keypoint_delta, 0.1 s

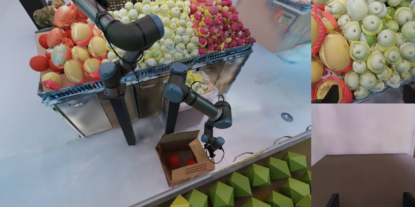R 547 1560 494, -11 99 -5, 35 -1 -94, 87. L -381 422 1107, -1 88 47, 100 0 3, 88. Camera 1891, 0 80 59, 100 0 0

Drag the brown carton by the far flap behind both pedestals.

R470502492498499506498500497 L500500500504500500495500500
